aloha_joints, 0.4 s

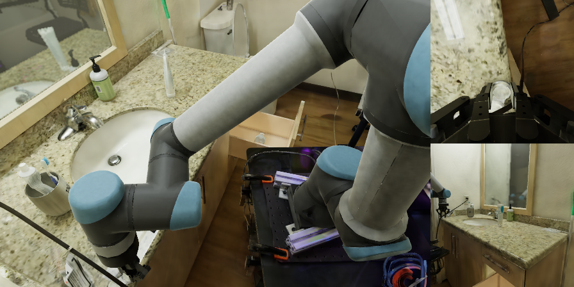R joints -176 -74 115 -136 -84 125, -199 516 23, -12 7 -99, -52 -86 0, 25. Camera -353 322 618, 67 -1 -74, -1 -100 0
[-3.069, -1.292, 2.015, -2.373, -1.460, 2.189, 0.29]

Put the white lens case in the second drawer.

[-3.119, -1.332, 2.043, -2.355, -1.456, 2.139, 0.00]
